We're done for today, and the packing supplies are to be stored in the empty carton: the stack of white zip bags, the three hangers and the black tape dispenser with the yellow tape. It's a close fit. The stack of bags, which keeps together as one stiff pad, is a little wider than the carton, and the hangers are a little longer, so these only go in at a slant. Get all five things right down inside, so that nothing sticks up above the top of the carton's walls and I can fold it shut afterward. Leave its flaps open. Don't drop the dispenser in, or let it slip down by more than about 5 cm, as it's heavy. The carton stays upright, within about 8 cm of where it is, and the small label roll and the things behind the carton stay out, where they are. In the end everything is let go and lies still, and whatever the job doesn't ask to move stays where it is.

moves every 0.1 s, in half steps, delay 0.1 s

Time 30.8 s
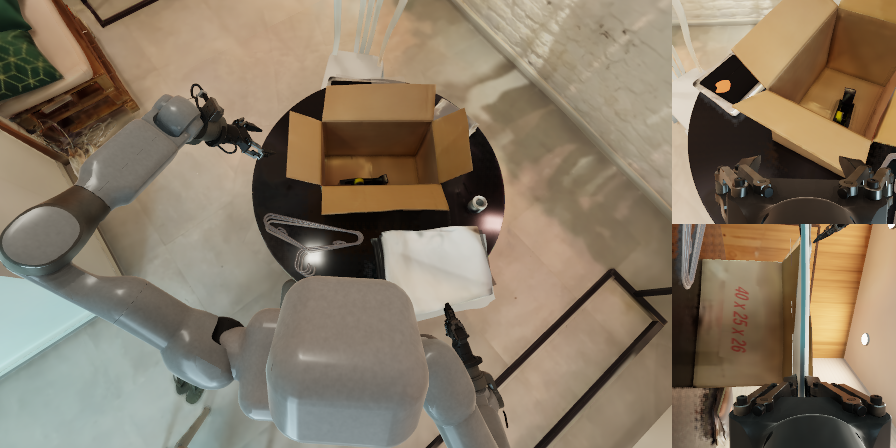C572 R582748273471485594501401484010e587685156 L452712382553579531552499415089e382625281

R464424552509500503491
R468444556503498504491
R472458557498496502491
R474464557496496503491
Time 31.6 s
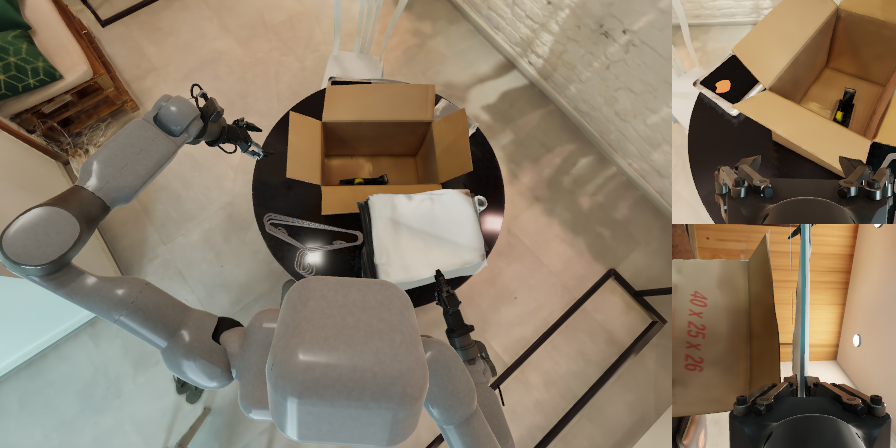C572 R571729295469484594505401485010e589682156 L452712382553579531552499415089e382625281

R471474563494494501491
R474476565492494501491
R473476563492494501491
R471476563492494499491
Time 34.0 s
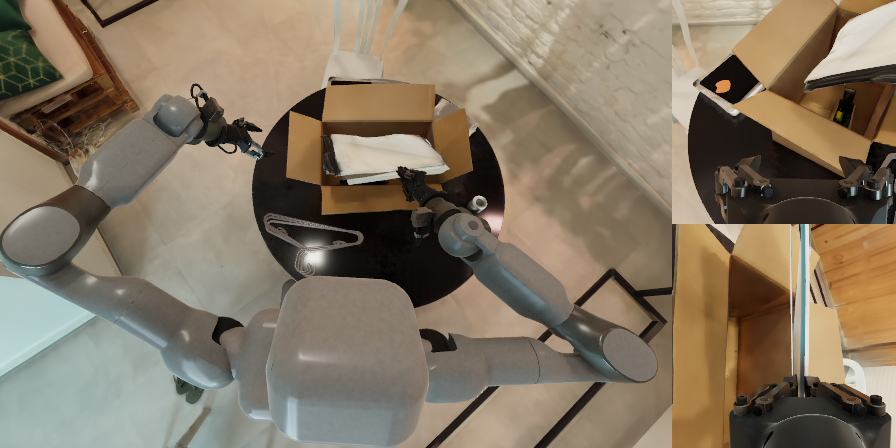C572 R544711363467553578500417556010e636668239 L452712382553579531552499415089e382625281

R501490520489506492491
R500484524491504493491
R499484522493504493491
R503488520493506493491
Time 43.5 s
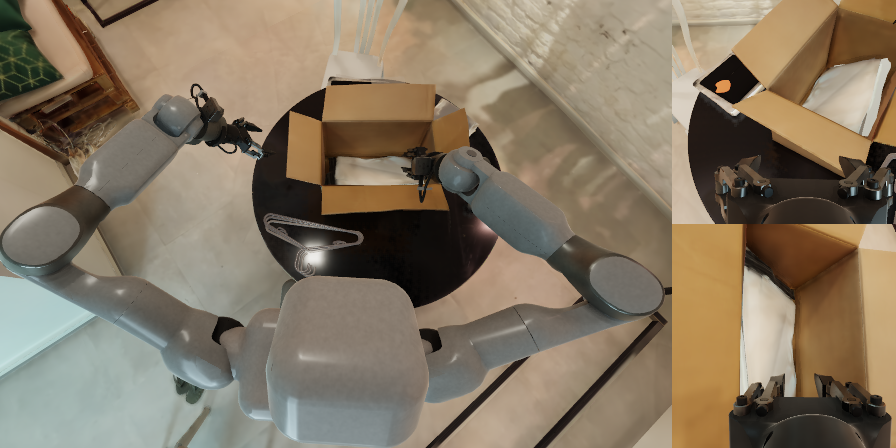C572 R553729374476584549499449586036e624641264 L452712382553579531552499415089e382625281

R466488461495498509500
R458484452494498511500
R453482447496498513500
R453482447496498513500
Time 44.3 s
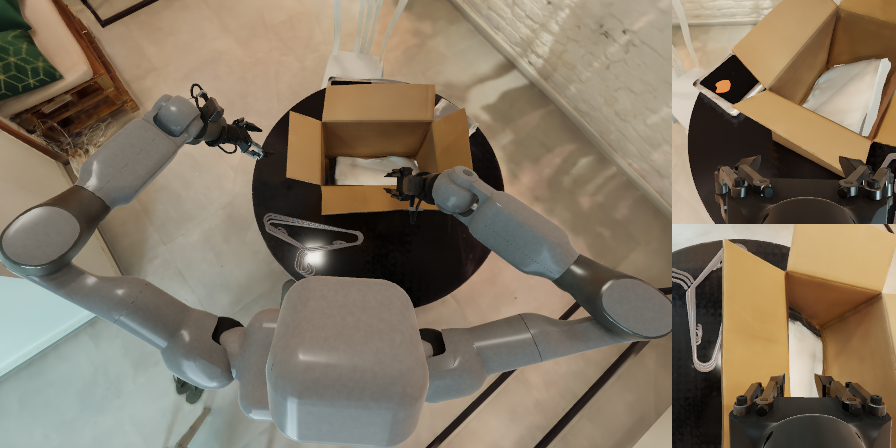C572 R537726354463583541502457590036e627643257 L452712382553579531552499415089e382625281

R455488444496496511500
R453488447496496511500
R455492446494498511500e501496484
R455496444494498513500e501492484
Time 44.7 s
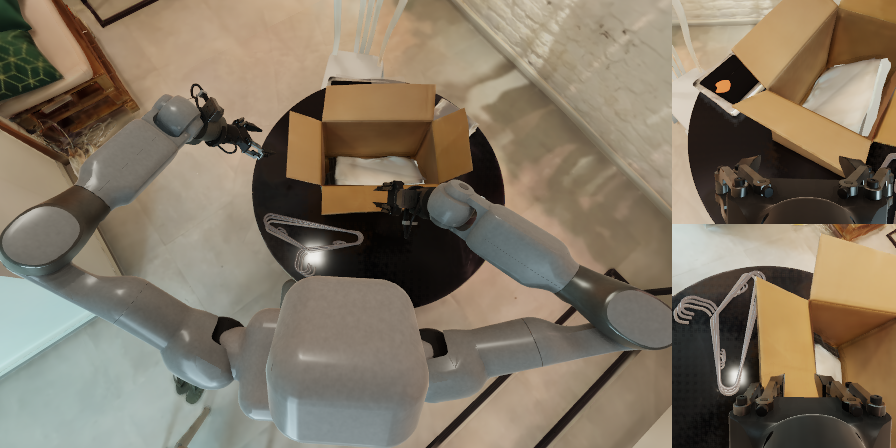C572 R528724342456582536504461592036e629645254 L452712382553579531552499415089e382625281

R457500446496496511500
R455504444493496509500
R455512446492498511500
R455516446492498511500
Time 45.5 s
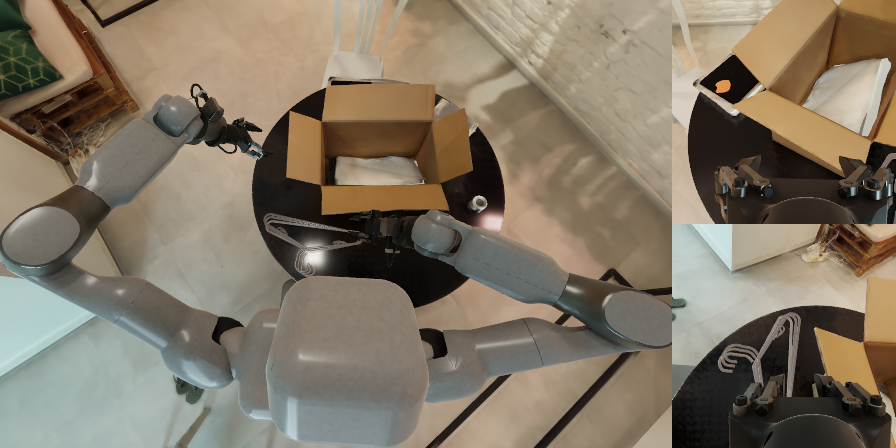C572 R510730321443577527508472596036e628643255 L452712382553579531552499415089e382625281

R460556466487502506500
R459560468487504506500
R462564476489504506500
R462566476489504508500
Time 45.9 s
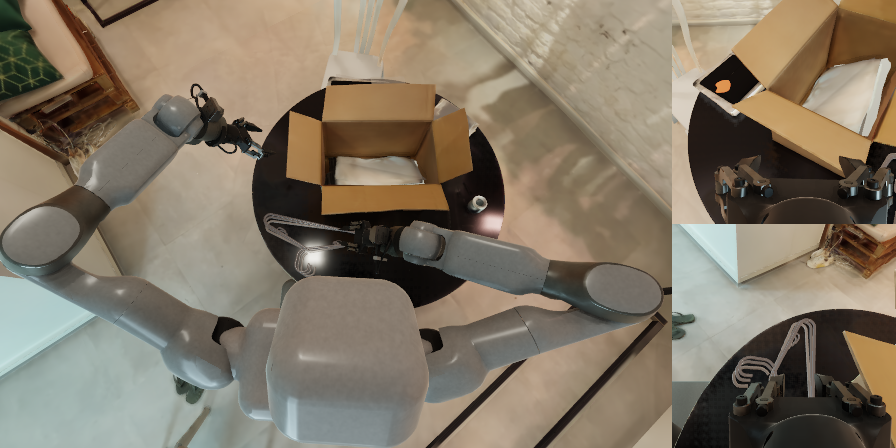C572 R501742316439576523512481597036e623644267 L452712382553579531552499415089e382625281

R463566485489506506500
R465568493489508506500e462520579
R464566500493508505500
R465570499492508503500
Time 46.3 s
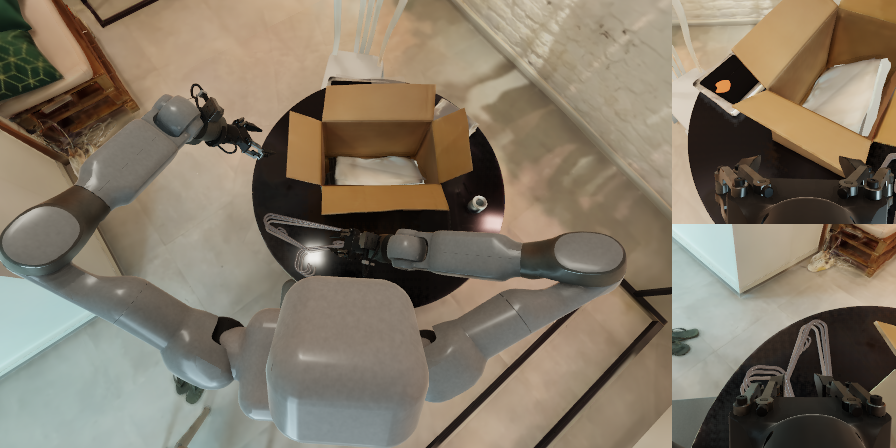C572 R494753315436574522518486597036e618647279 L452712382553579531552499415089e382625281

R464568504493508505500
R465566507493508505500
R465566509493510505500
R463566510495512505500
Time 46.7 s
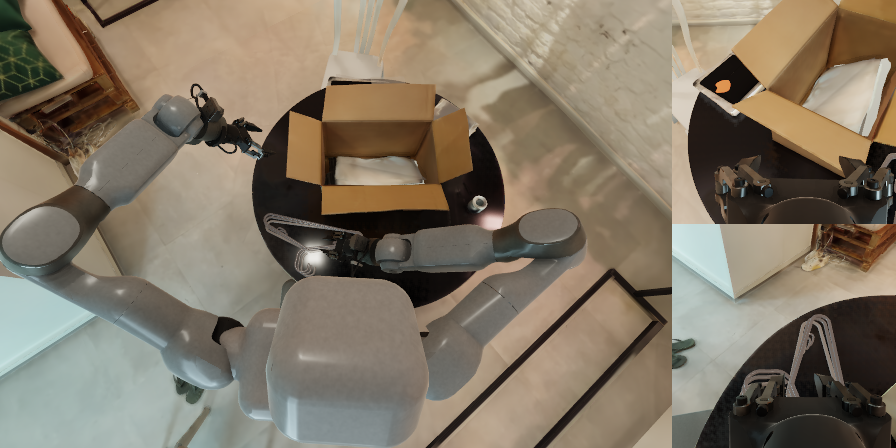C572 R486767317435572524526492596036e609657294 L452712382553579531552499415089e382625281

R463566510494512503500
R461566510494510503500
R460564514497510505500e463574536
R461564512497512505500e466578528
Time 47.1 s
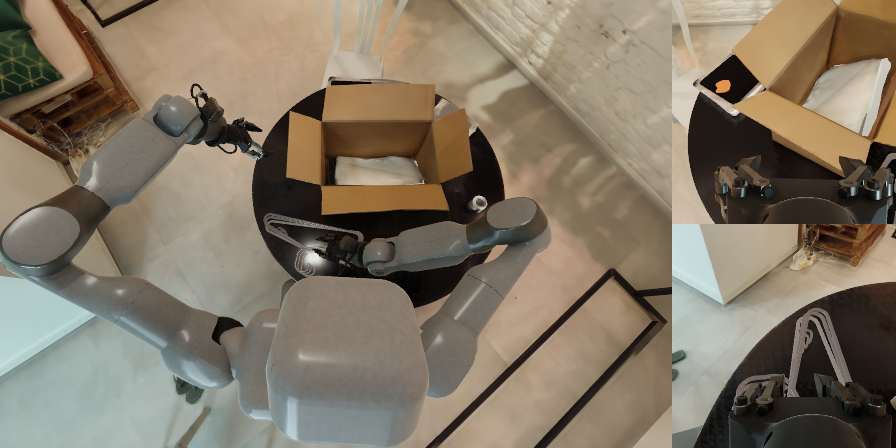C572 R480778319435571527534495594036e602668302 L452712382553579531552499415089e382625281

R461564512497514505500
R463560512497512505500
R475538506496506503500
R481530507498506502500
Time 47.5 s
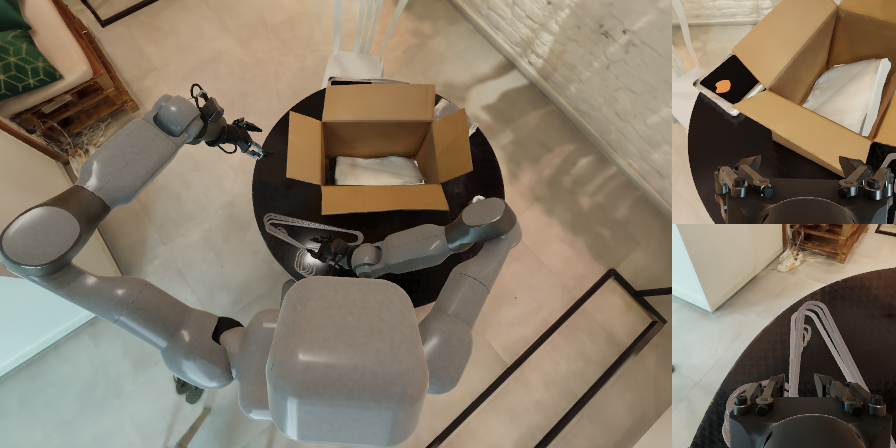C572 R473791322436570531542498591036e595682307 L452712382553579531552499415089e382625281

R480528513500508502500
R481532509498508502500
R483524507498506502500
R489518508
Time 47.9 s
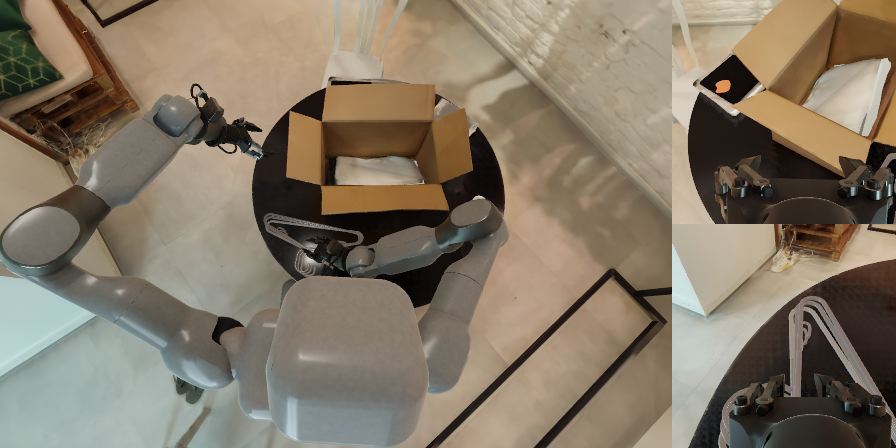C572 R470796323436569534546499589036e591688308 L452712382553579531552499415089e382625281

R489512508500504502500
R491510507
R493512505500504500500
R491510509
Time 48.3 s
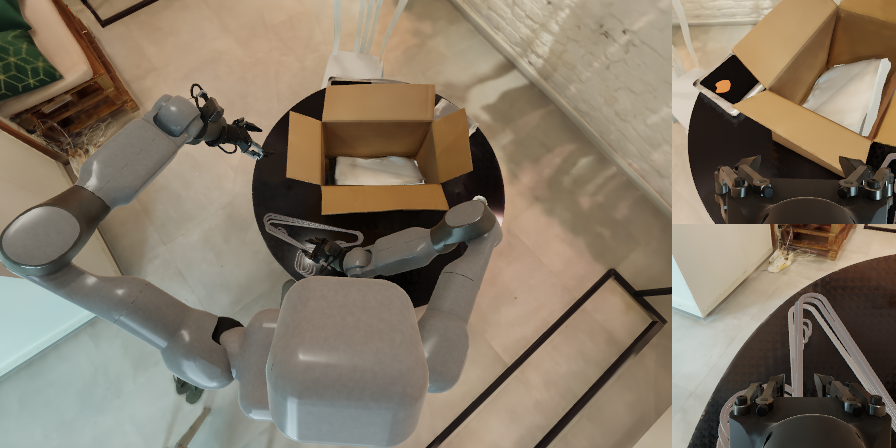C572 R469799324437569535548500588036e589691309 L452712382553579531552499415089e382625281

R491510507500504502500
R493510507
R497506505
R497500507
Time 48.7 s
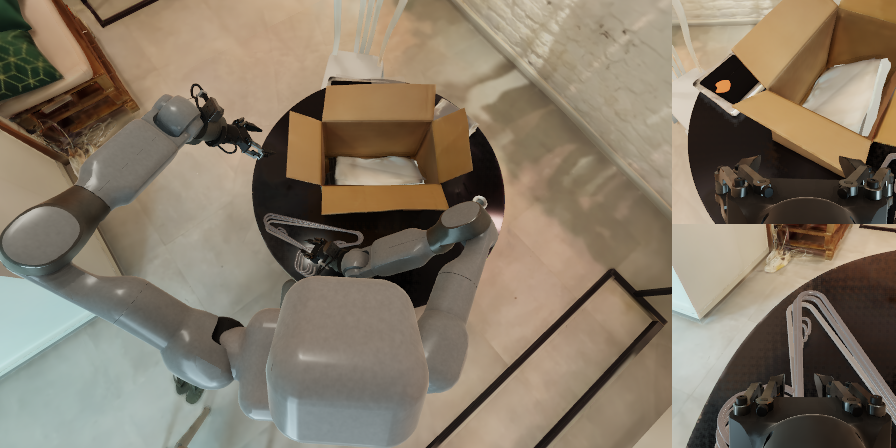C572 R468800324437569535549500587036e588693309 L452712382553579531552499415089e382625281

R497498507
R497498507
R499498506
R499498506
R499500504
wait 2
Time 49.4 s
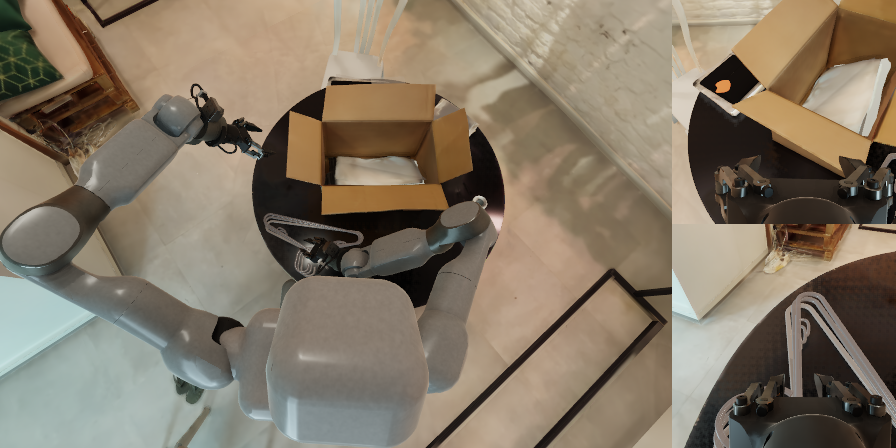C572 R467800325437568536549500587036e587693309 L452712382553579531552499415089e382625281

hold
R491508505500500500506
R481518509500500500506
R470528513
R464532514
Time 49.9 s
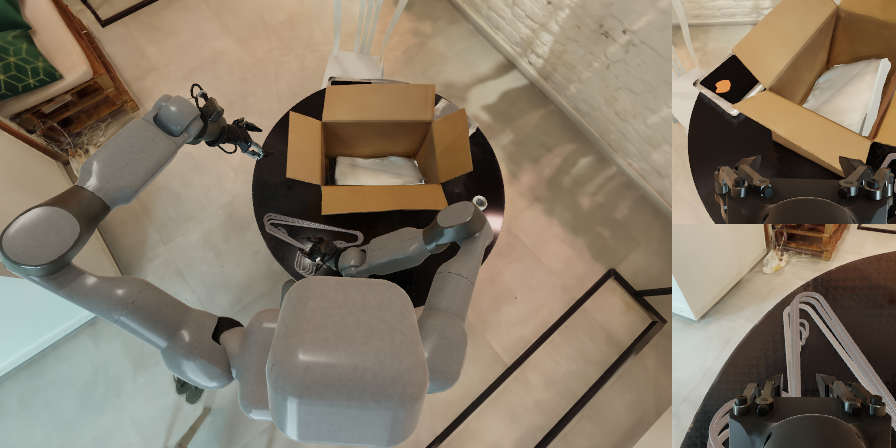C572 R465803327437568536550500587041e585695310 L452712382553579531552499415089e382625281

R468530513
R471528509
R477524508
R479520505
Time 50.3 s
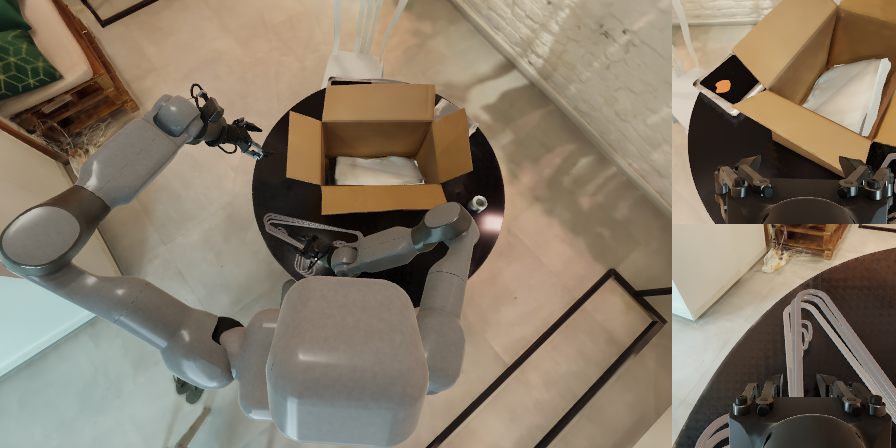C572 R459808330437568536550500587041e579699311 L452712382553579531552499415089e382625281

R488512504500498500460
R498508498498498498460e505514493
R506508499500500498471e509512493
R506506499500502500491
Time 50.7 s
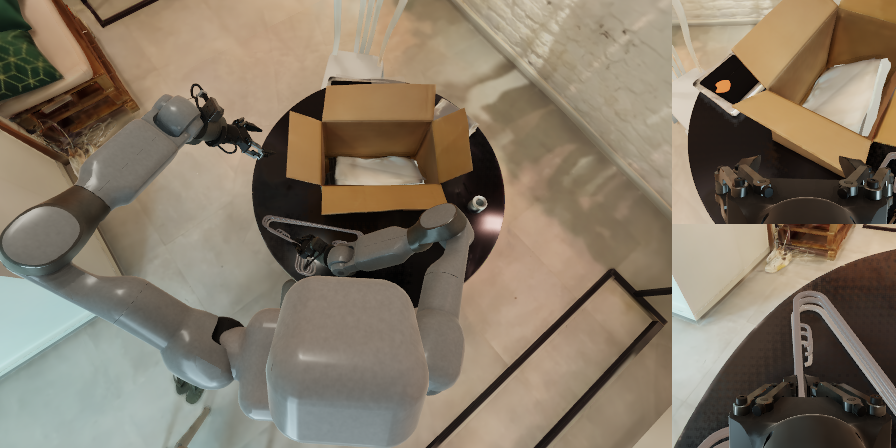C572 R456809330436568536549500587009e577701311 L452712382553579531552499415089e382625281

R506506499500500500492
R506506497500500498492
R506506499
R504506499
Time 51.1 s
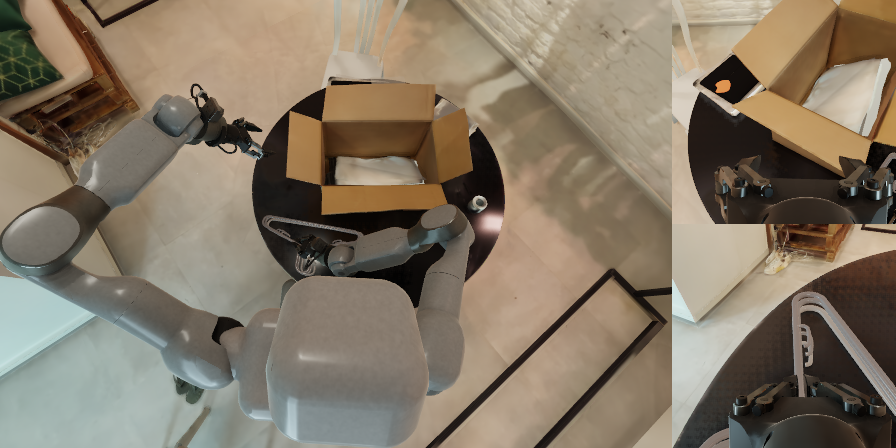C572 R456809330436568536549500587009e578702311 L452712382553579531552499415089e382625281

R505496495
R509488493
R512462486
R512436484
R510422484
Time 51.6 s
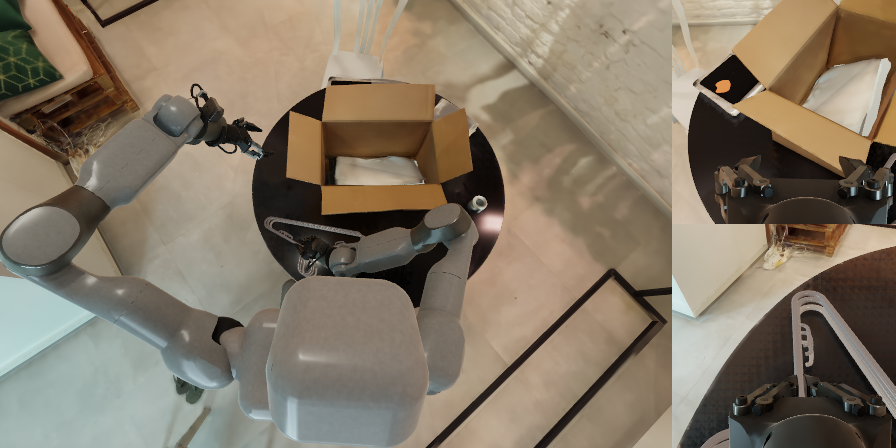C572 R459806328438570536549500587009e580699311 L452712382553579531552499415089e382625281

R508422487
R505440491
R501458496e523488492
R498476500e515498494
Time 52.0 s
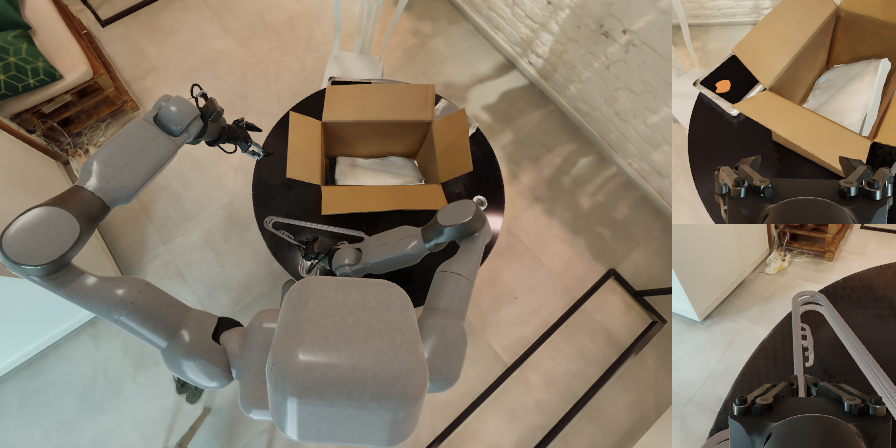C572 R462795325437569536549500587009e585693310 L452712382553579531552499415089e382625281

R494486501
R494490499
R494492499
R494492501
R494492501
R496492501
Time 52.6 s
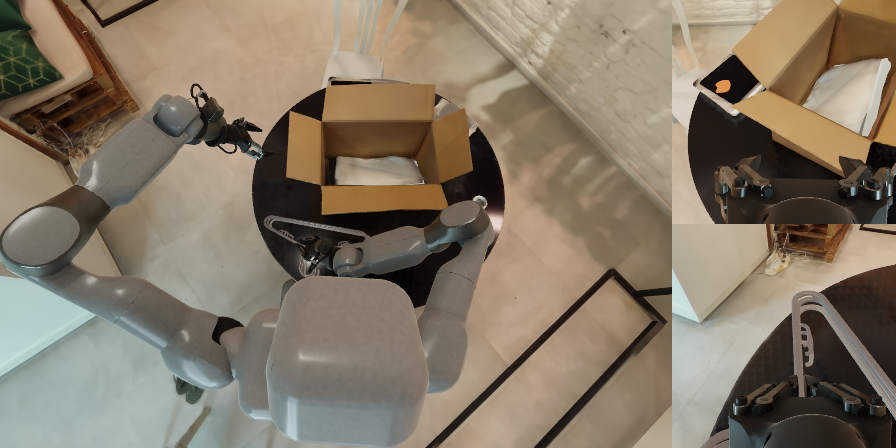C572 R462794325437569536549500587009e586693310 L452712382553579531552499415089e382625281

R498494500
hold
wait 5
R505488493498498500492
R512478486496494501492
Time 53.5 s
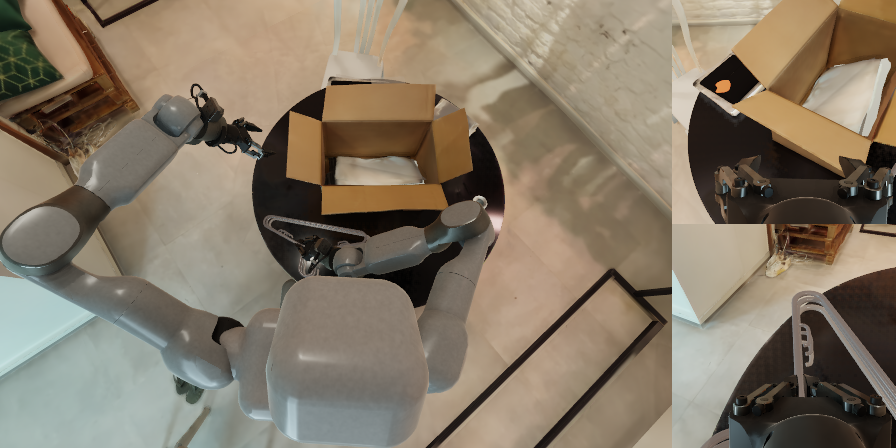C572 R462792324436569535549500587009e589691309 L452712382553579531552499415089e382625281

R530452473494490501492
R545430465494486501492
R553414461492486501492
R557408463492488501492
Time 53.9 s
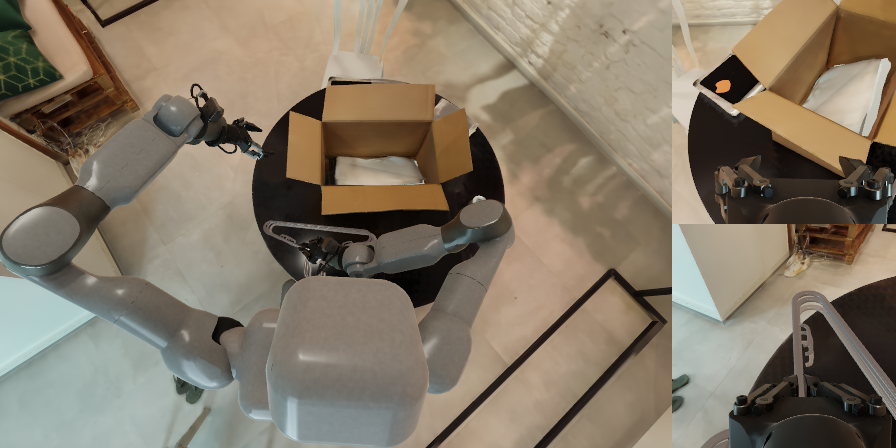C572 R467781317433569526541505591009e596682305 L452712382553579531552499415089e382625281

R555402463492490501492
R553402463490492502492
R548398468492494501492
R544396473492496501492
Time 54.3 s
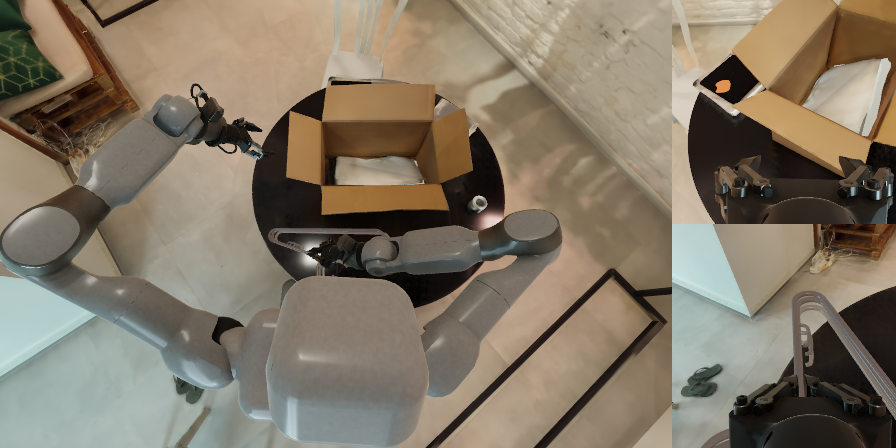C572 R477763308431571515532512594009e611667293 L452712382553579531552499415089e382625281

R539390476492498503492e563454409
R538388482494502503492e556460406
R536386494
R533384507
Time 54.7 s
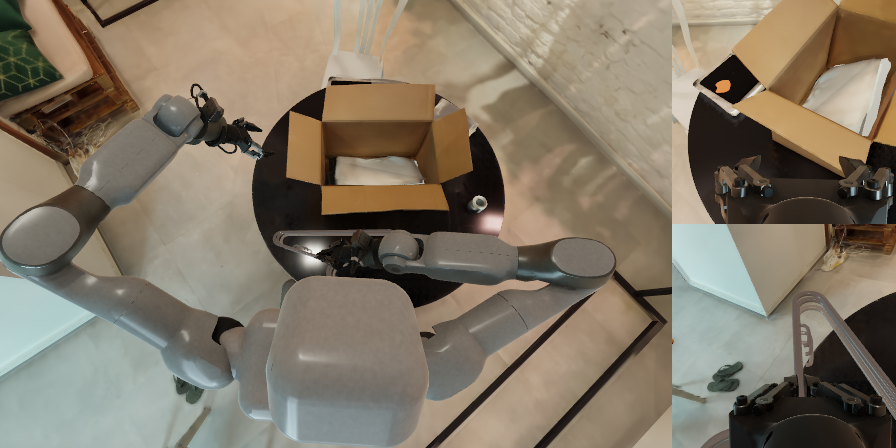C572 R486739301430571508530519593009e623657275 L452712382553579531552499415089e382625281

R530394536508504501492
R527408557512504500492e510456450
R525436567510504498492e498450472
R525458573508504497492
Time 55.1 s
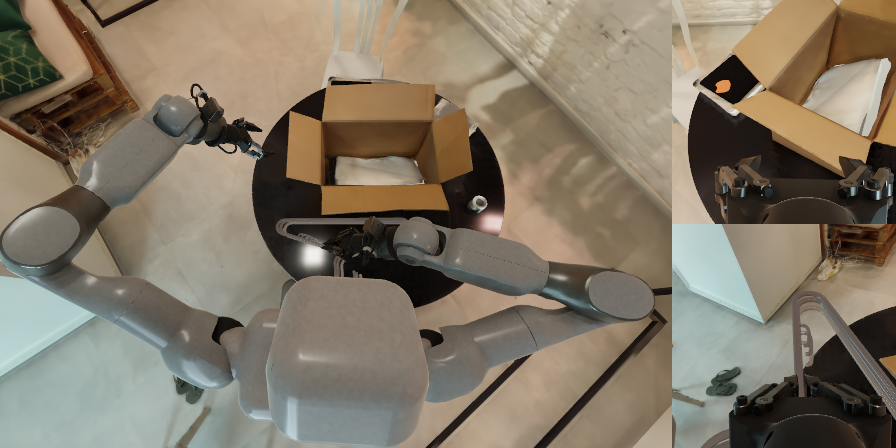C572 R491722308431571513532514594009e627651264 L452712382553579531552499415089e382625281

R521476572506502497492
R519486572504502497492
R519492570501504496492e476450514
R521496572e470440515
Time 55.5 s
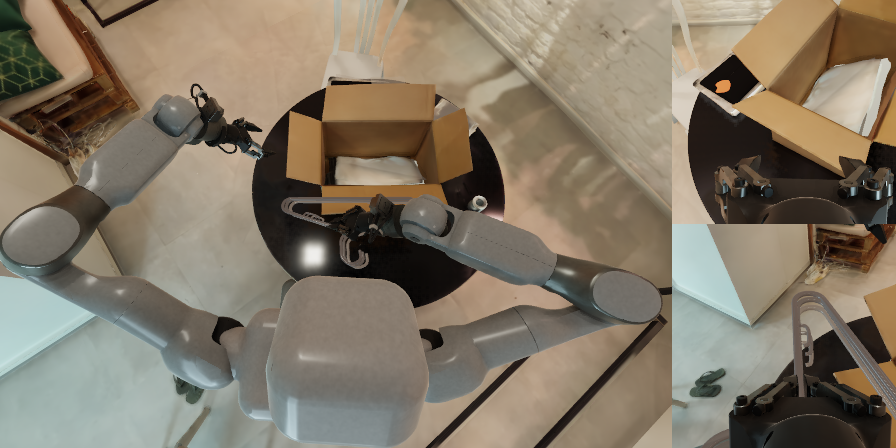C572 R495718322431571516533511594009e625645265 L452712382553579531552499415089e382625281

R525500571499502494492
R526502575499502492492
R523502571499502494492
R523504569499502494492e460450527
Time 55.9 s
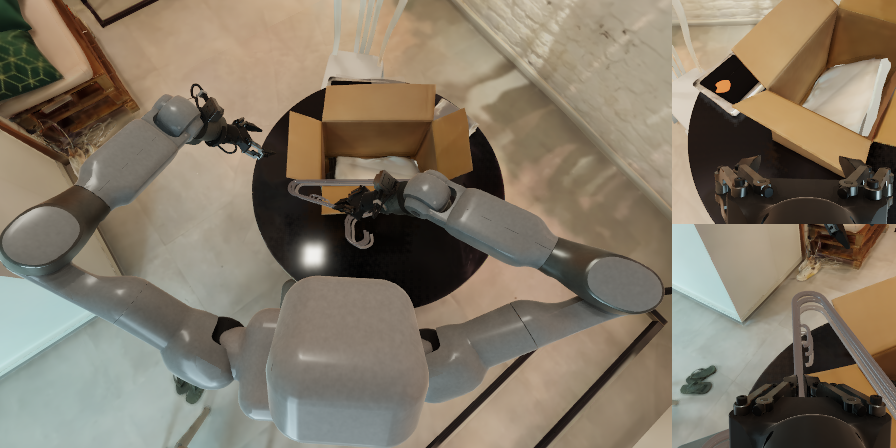C572 R499717334434573516534510594009e620637268 L452712382553579531552499415089e382625281

R523506569497502494492e453442525
R527506573498502490492
R525506573498504490492
R525508569496502490492
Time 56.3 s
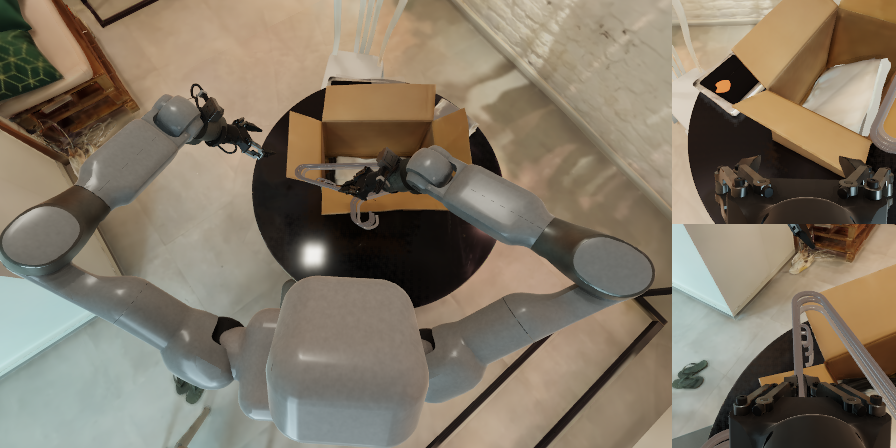C572 R503718347437576516535509593009e613630274 L452712382553579531552499415089e382625281

R525510569496502490492e445462535
R525508571496502490492e439458536
R529508570496502488492
R527508573498502488492
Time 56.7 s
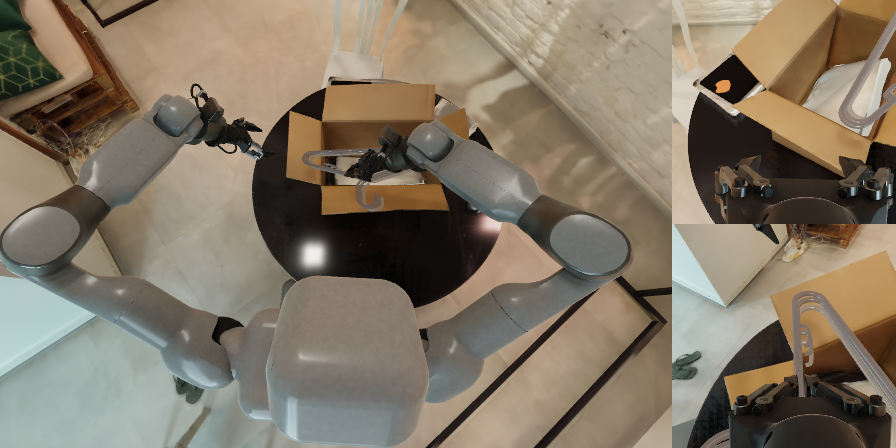C572 R508718362442581514536510593009e602624282 L452712382553579531552499415089e382625281

R527514571496504486492
R523514569496504486492e430480543
R523514569496502486492e422478543
R525516569495502483492
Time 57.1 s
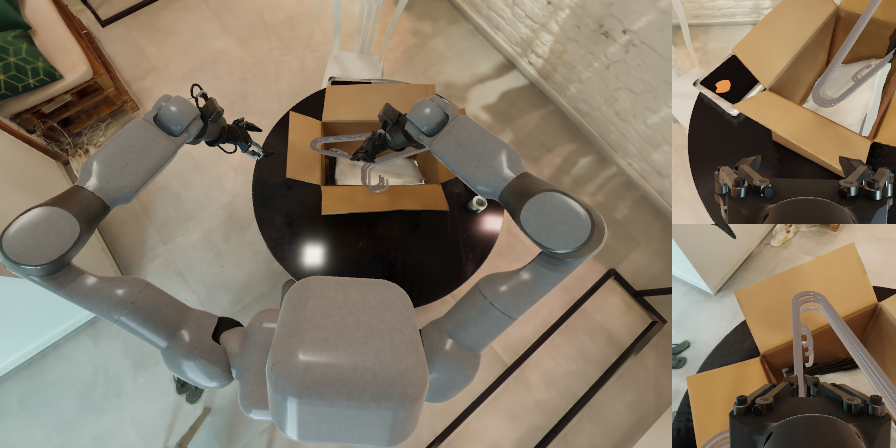C572 R513720374449585512538509592009e593622289 L452712382553579531552499415089e382625281

R521518572495504481492
R516520564495506483492
R508516541498504488492
R507514533496502490492e443500525
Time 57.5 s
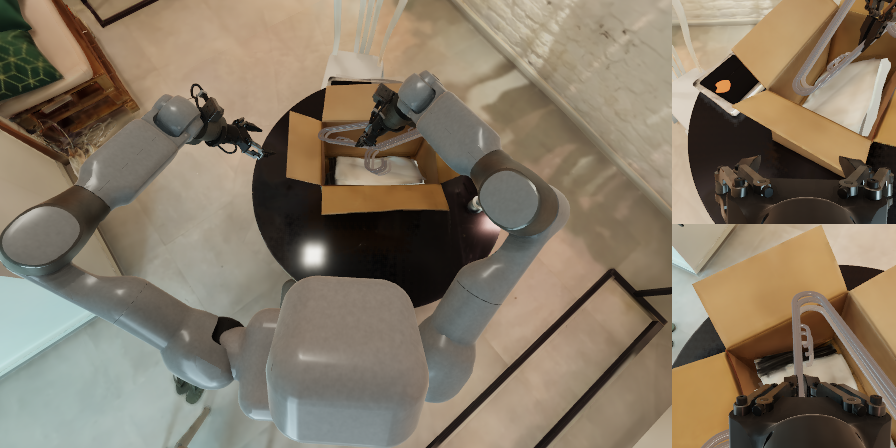C572 R517724387460591511541507591009e578622298 L452712382553579531552499415089e382625281

R507514533496502488492e439502526
R507514535498504488492
R504512526497504492492
R505510521499502492492
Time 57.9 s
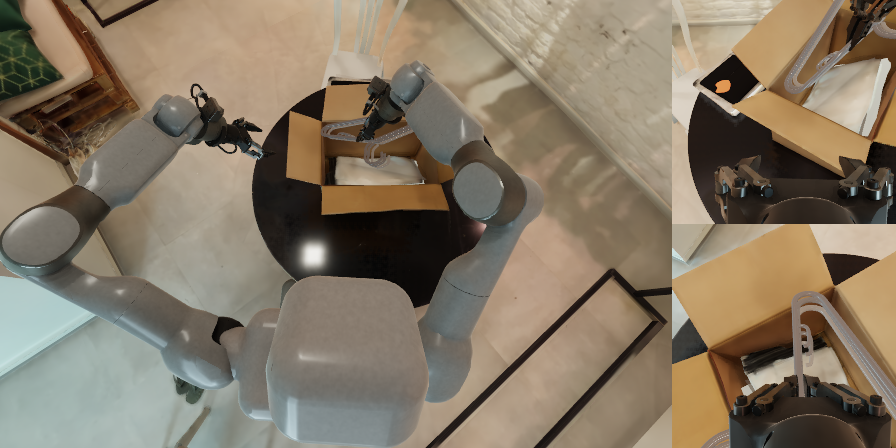C572 R518725392465593509543507590009e571623302 L452712382553579531552499415089e382625281

R505508517499502494492
R502508514499502496492
R504508516499502496492
R504506514497502494492e471506511
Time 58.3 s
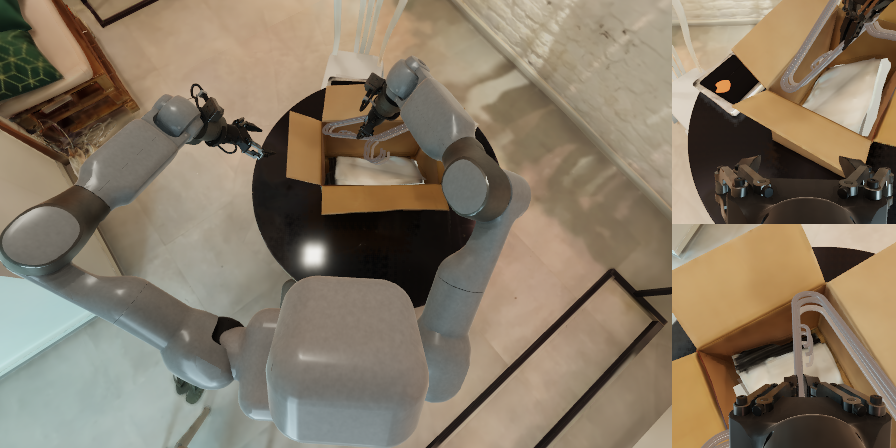C572 R518727395468594509544506590009e567625304 L452712382553579531552499415089e382625281

R504506514497502494492e471506511
R502504514
R501504508
R503502504
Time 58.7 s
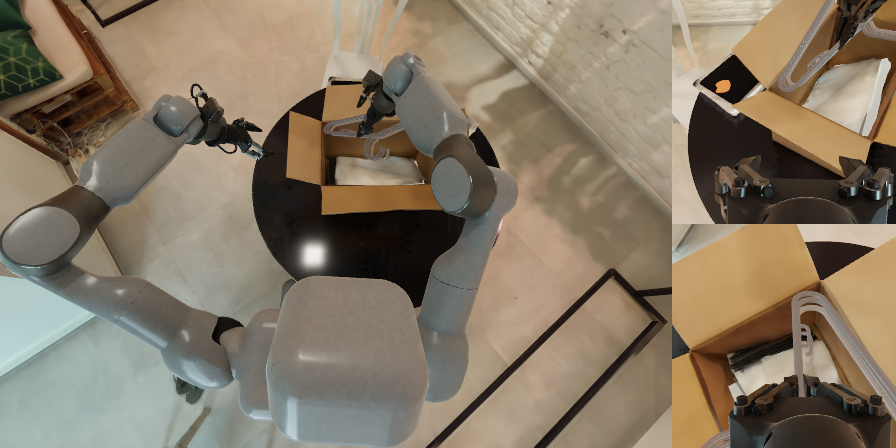C572 R518728397471595508544506589009e563627306 L452712382553579531552499415089e382625281

hold
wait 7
R500516500498502498492
R498532500498504498492
R496556499496508499492
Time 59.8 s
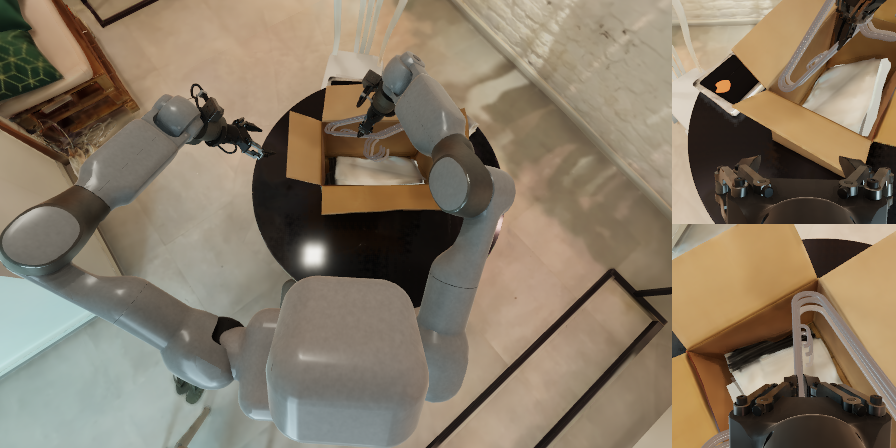C572 R519730397472596508546506589009e562628307 L452712382553579531552499415089e382625281

R493568497492510499492
R491578495491508497492
R492576499493508497492
R491574497492510501492
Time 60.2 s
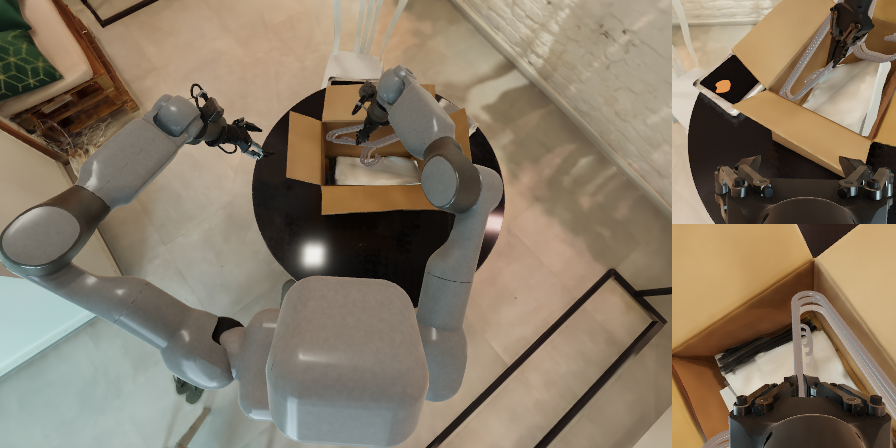C572 R518743397474596506552509585009e561635311 L452712382553579531552499415089e382625281

R491574497490512504492
R493574497491514505492
R491574497491514507492
R493574495488518512492
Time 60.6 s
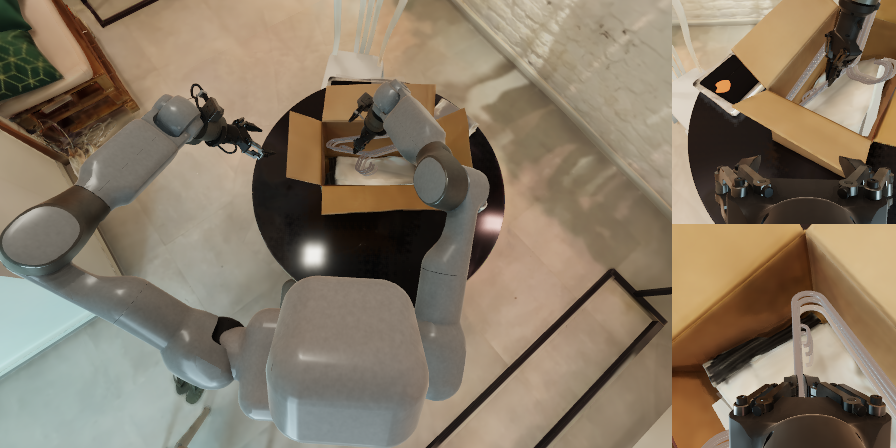C572 R517757397472596502559516579009e560645315 L452712382553579531552499415089e382625281

R495572497488520514492
R500546498493512509492
R499540496495510509492
R496538501496512513492
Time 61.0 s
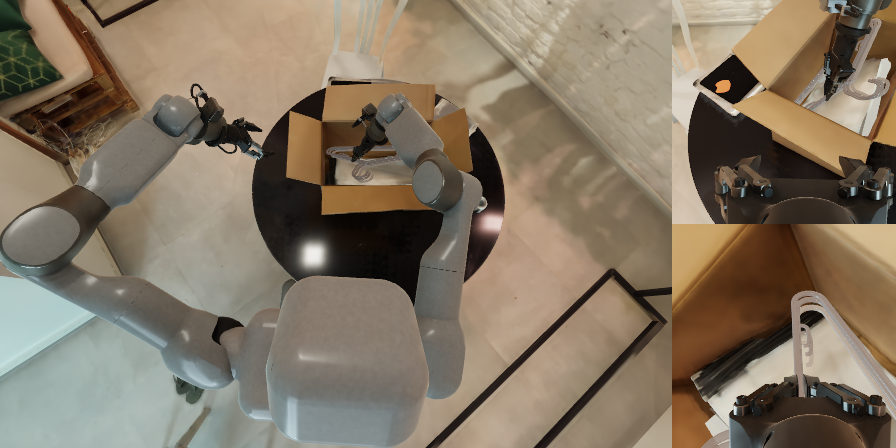C572 R515769396464593499565526571009e562655318 L452712382553579531552499415089e382625281

R502536498496510511492
R502530498495508509492e499522504
R498524502497508509492e496518503
R504526499497506505492
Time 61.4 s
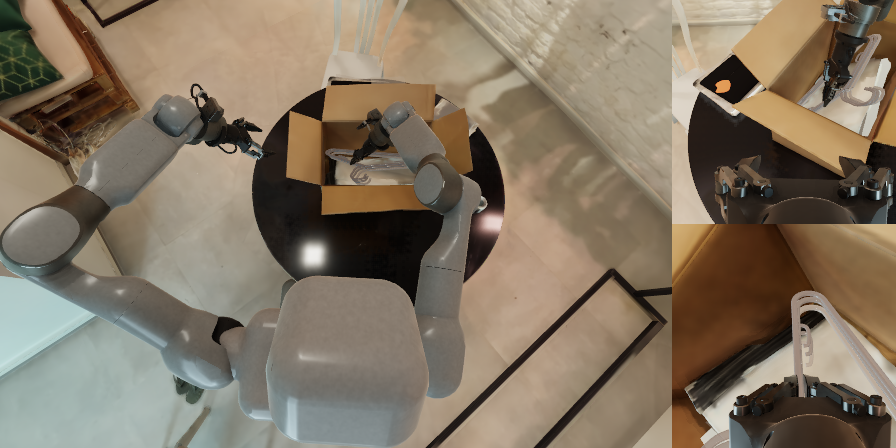C572 R515776396457590499568533565009e564661318 L452712382553579531552499415089e382625281

R502522498497506505492
R502514500499504504492
R500512500499504504492
R498510500499504506492
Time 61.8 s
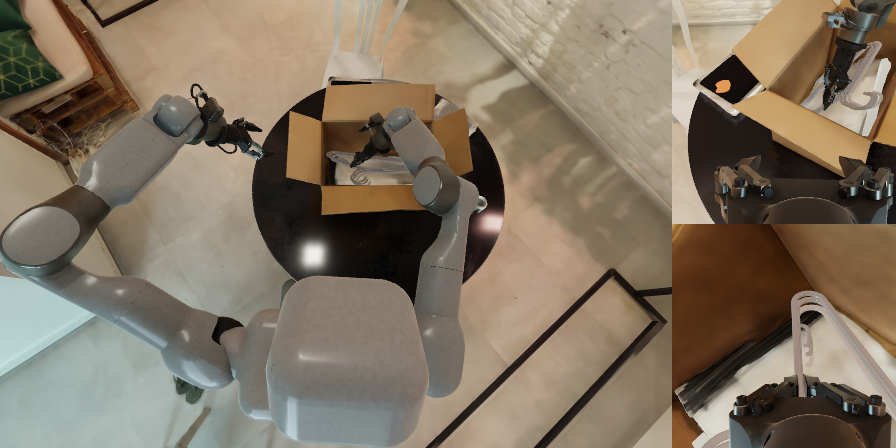C572 R515779395455589499569536563009e564664319 L452712382553579531552499415089e382625281

R500512500499504506492
R502512500499504504492
R500508500
hold
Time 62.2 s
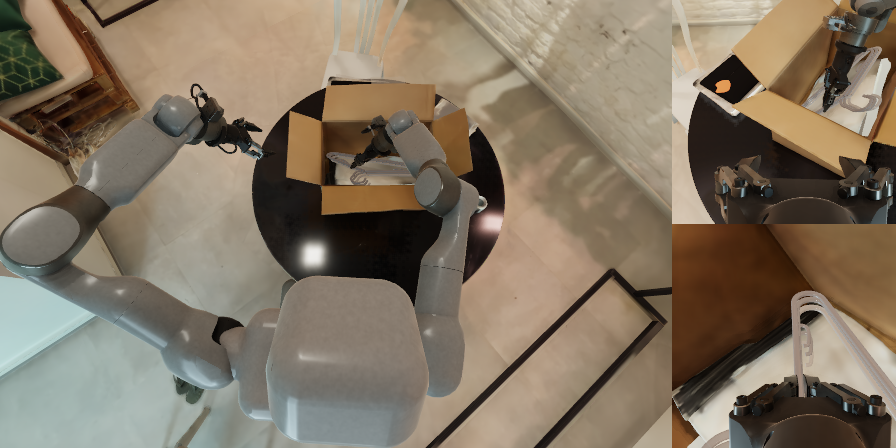C572 R515781395452588499569539561009e565666319 L452712382553579531552499415089e382625281

hold
hold
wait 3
R500500500500500502514
R500500500500500502514
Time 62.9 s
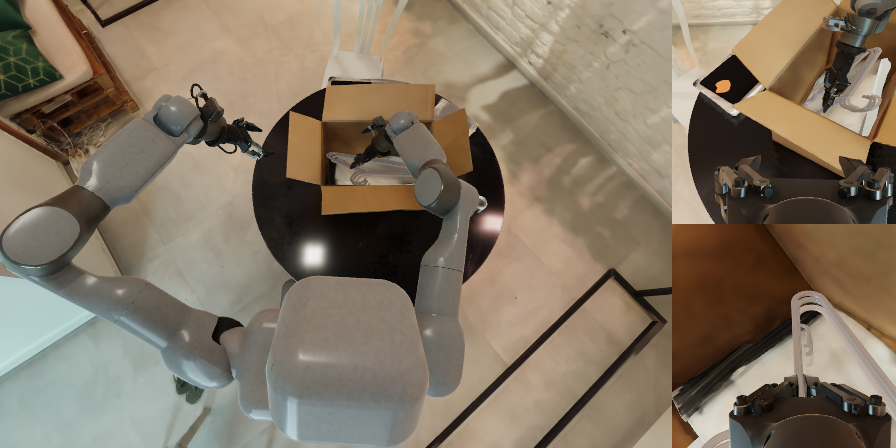C572 R515781395452587499569539561010e565666319 L452712382553579531552499415089e382625281

R500500498500500500511
hold
hold
hold
